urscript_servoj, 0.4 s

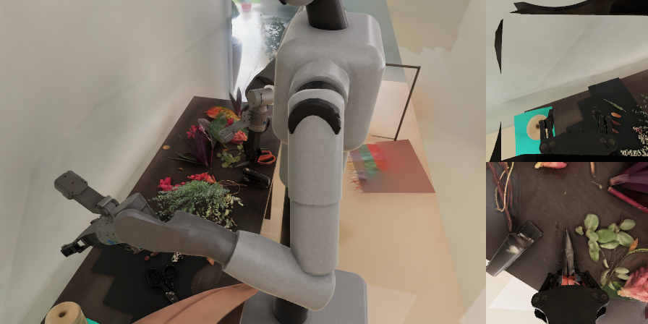R joints 45 75 -102 -114 63 39 -11, 215 -283 21, 11 11 -99, 71 -70 0, 21. L joints 9 25 -18 -116 -9 57 -33, 461 322 231, 77 -22 -60, -27 -96 1, 72. Camera -2 744 848, 18 -76 -62, -97 -23 0
servoj([0.7904, 1.3064, -1.7780, -1.9960, 1.0972, 0.6795, -0.1969]) # right
rq_move(183) # right
servoj([0.1491, 0.4334, -0.3206, -2.0305, -0.1513, 0.9979, -0.5845]) # left
rq_move(0) # left

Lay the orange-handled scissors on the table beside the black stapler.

servoj([0.7772, 1.2760, -1.7801, -1.9767, 1.1052, 0.6695, -0.2153]) # right
rq_move(225) # right
